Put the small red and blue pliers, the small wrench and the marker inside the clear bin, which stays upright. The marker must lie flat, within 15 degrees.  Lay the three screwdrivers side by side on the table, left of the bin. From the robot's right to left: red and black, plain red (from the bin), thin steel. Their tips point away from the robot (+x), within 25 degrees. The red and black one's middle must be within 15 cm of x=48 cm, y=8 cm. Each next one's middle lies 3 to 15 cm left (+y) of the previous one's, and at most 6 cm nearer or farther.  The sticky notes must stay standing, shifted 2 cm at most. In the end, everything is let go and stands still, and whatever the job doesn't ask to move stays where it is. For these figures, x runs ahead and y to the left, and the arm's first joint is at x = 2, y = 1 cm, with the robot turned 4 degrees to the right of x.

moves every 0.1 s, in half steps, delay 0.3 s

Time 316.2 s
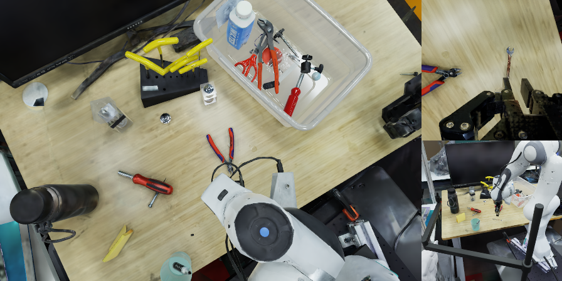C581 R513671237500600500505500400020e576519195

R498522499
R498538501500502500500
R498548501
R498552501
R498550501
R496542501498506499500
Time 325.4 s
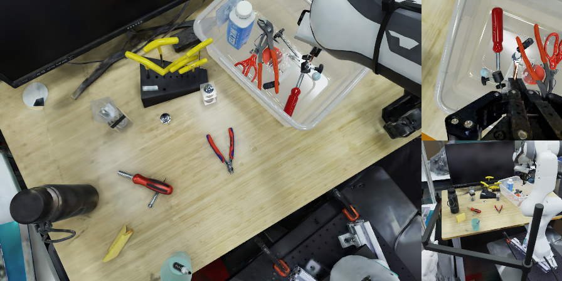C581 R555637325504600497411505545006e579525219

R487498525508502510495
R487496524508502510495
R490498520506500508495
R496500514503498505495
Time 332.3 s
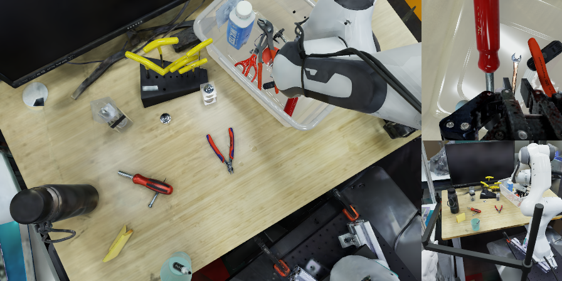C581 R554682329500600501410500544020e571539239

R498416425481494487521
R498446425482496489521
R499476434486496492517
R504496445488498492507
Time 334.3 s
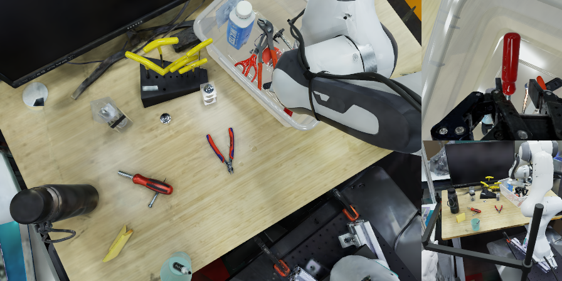C581 R554668311512599488409515538040e572531228

R496500505
R497502503
R497504503
R498504501
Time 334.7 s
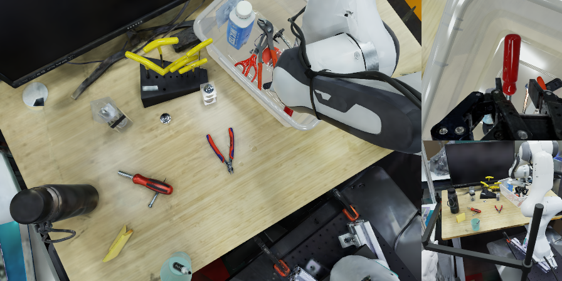C581 R554667311512599488409516538040e572531228

R498504501
R498504501
R498504501
R498528493
R498546485
R496554482
R498558485
R496554491
R497548495505498504500
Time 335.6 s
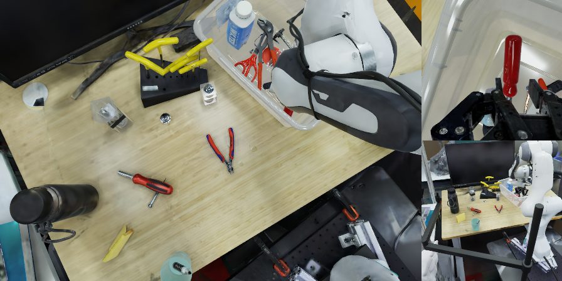C581 R554670310513598486409517538040e571532229

R497540497505500504500
R496534499505500504500
R496524499505500504500
R494522498505500505500
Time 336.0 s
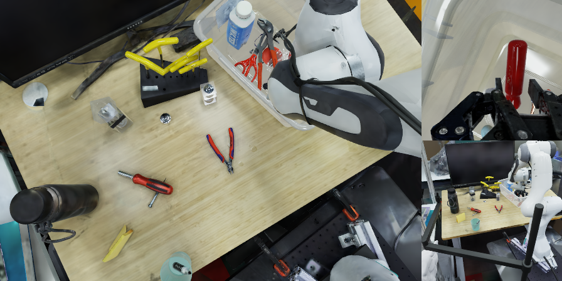C581 R555677309514598485409518537040e570534232

R494524498505500505500
R494526498505500505500
R496526499505500505500
R496522499505500505500
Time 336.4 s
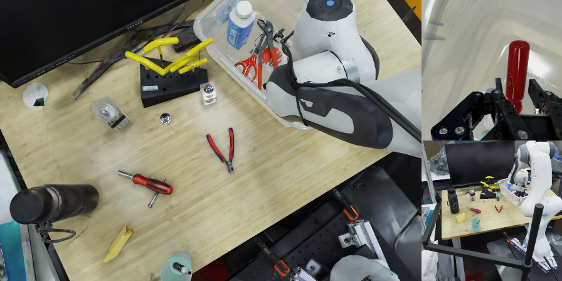C581 R555679308514598485409519537040e569535233

R494516498505500505500
R494510500505500505500
R494508500505500505500
R494508500507500506500
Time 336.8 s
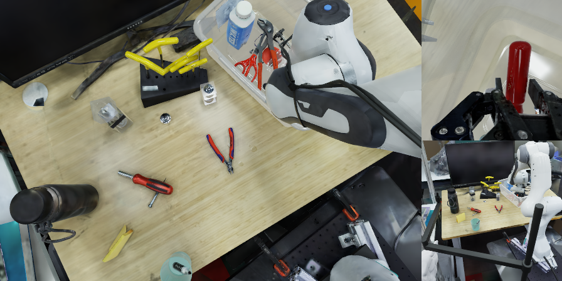C581 R555682308514598485409519537040e568536234

R494508500507500506500
R497506497505502504500
R499504496
hold
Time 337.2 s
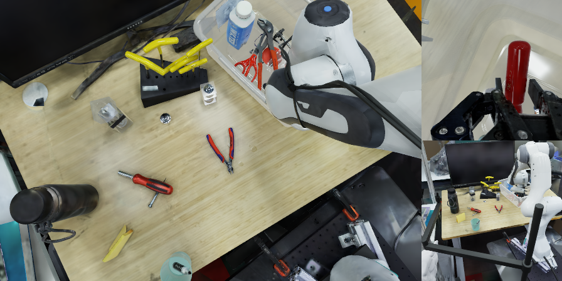C581 R555682309513598487409517537040e568536234

hold
R500496500
R500494500
R500494500
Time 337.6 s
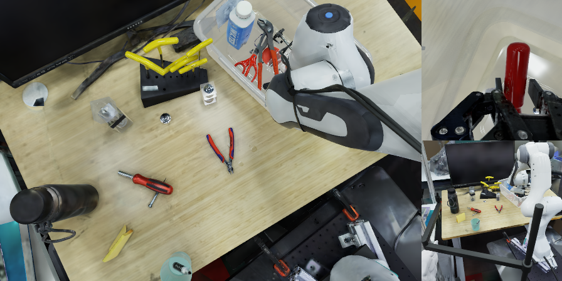C581 R555683308512599488409516537040e568536234

R500494500
R500496500
R500496500
hold
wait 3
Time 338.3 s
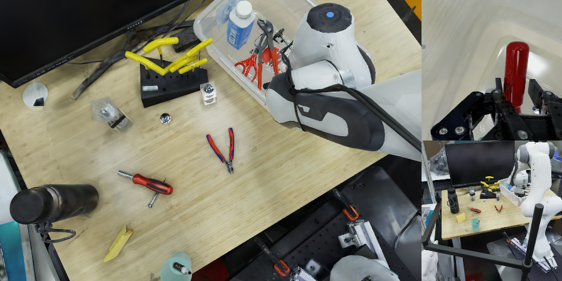C581 R555683309512599488409515538040e569536234

hold
R501500496498500499460
R501500496498500499460
R501500498498500499464
R501500498498500499472
R501500498498500499472
R501500498498500499472
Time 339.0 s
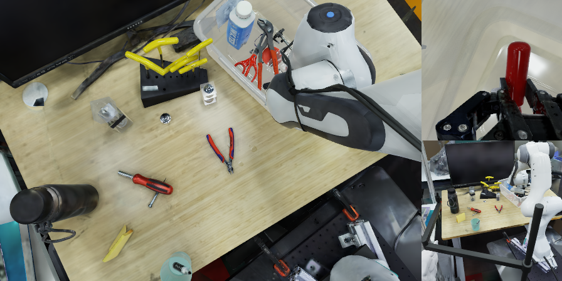C581 R555683308512599488409515538028e569536234

hold
hold
hold
hold
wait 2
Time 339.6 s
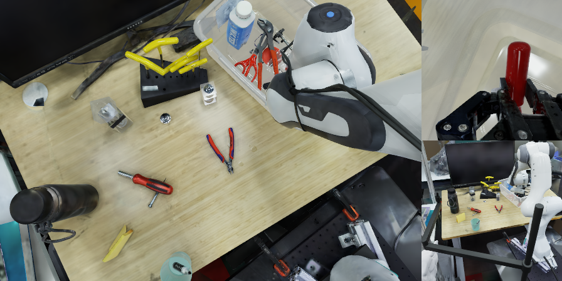C581 R555683308512599488409516538028e569536234

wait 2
R496474505
R493448511
R488402515501492502490
R483366518501482502490
R477340515501472504490
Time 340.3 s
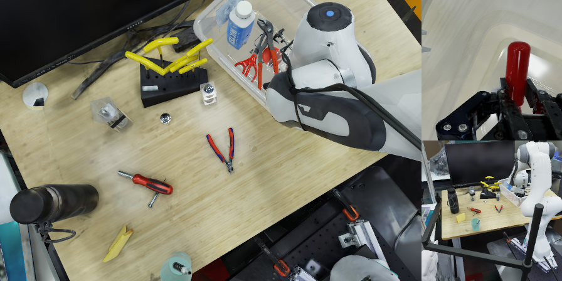C581 R554680308512598486409516537028e570534232

R477330508501464502490
R472332497501460502490
R466338487502458501490
R450362462502458501490
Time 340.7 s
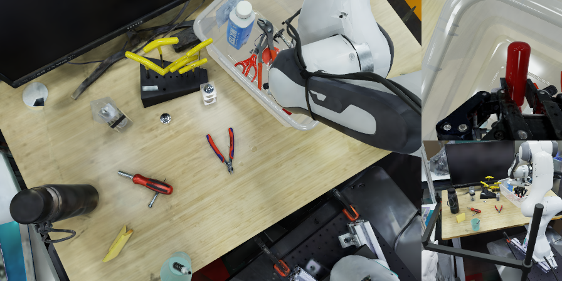C581 R550662310510599486406514530028e573529225

R436380439502458501490
R435428426502460501490
R441468420502464499490
R452500419504468499490
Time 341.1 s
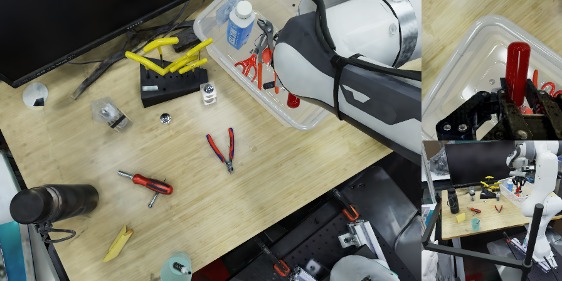C581 R541637305510599487401511512028e577523213

R471512438502474499490
R472520443504476499490
R469524446506474502490
R460530440508472502490
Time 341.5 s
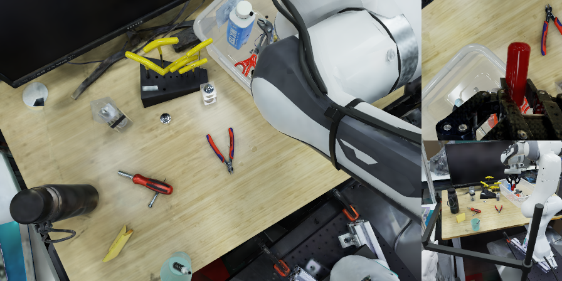C581 R533635293511599487401511500028e579520206

R466526451507476504490
R462526448509476505490
R461526446509474506490
R455528438509472506490
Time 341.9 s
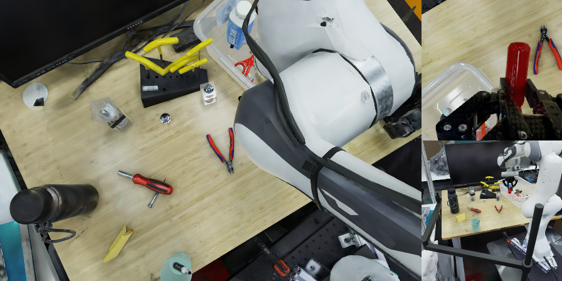C581 R527638283513598487401512490028e579520202

R462522450507476506490
R458522447507478506490
R454524446506476508490
R448528438506474508490
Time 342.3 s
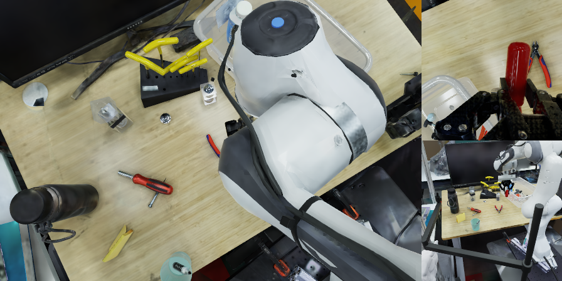C581 R522642274514598488403512481028e579519200

R456524449506478510490
R453524444506478510490
R452524441506478510490
R446528433503476511490
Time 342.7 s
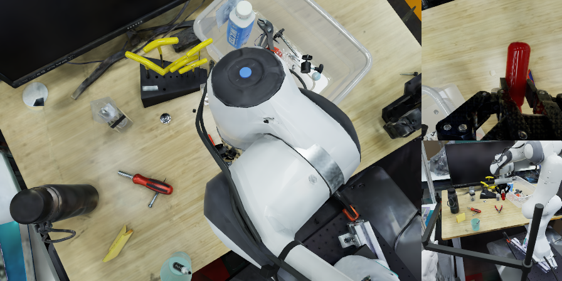C581 R515645264515598490405512471028e578519198

R453522444504480509490
R453528444503480511490
R451534443503480511490
R447544436501478511490
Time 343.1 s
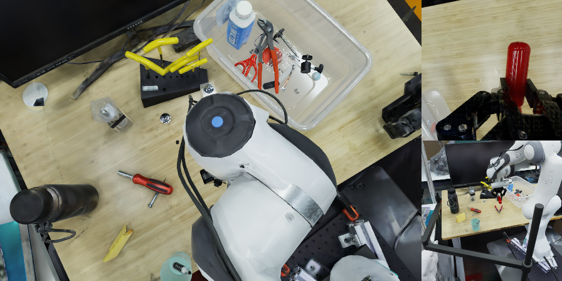C581 R510649256516598491408511463028e577519196

R454538448502480509490
R455552451502480509490
R454564454502478509490
R453576450500476508490
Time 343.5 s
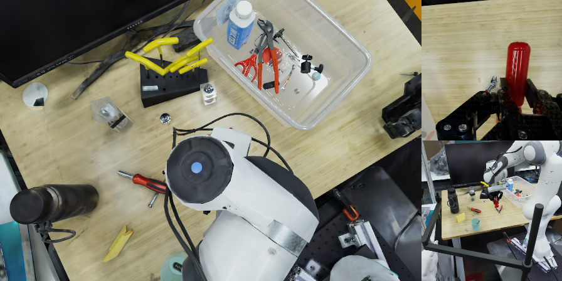C581 R504653246515599493412510454028e575519196

R460566462500480508490
R469576471500478508490
R476580481500478508490
R481584487500478508490
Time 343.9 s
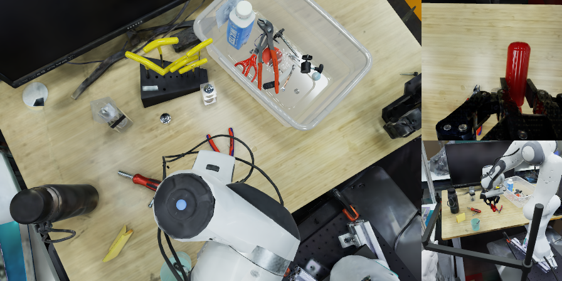C581 R500660238515599493415509447028e572520197

R484576489502478507490
R486568496503482505490
R487558501505486505490
R489548503505488505490
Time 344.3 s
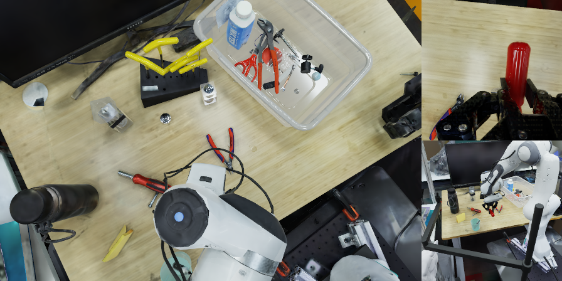C581 R499671235514599492420506441028e565523202

R488542505504490507490
R490536506505490505490
R490528506505492505490
R492526508505492505490
